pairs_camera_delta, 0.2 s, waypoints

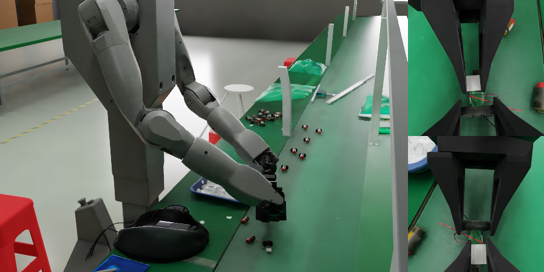R 231 282 1669, 5 34 94, 100 1 -5, 15. L 230 278 1700, -10 79 -60, -99 -4 11, 32. Base. Camera 876, 0 -94 -34

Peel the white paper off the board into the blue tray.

R: position x=-1 y=+1 z=-1 rotation rx=+0.0 ry=+0.1 rz=+0.1 grip=-5 | L: rotation rx=+0.0 ry=-0.1 rz=-0.1 grip=-32
